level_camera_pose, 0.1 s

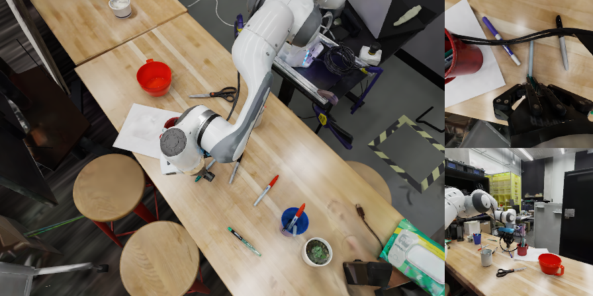R -70 944 385, 13 98 16, 79 0 -62, 11. Camera 962, 0 89 46, 100 0 0
R483736346513598516579500438011

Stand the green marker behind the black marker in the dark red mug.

R482731347512598514579499439000
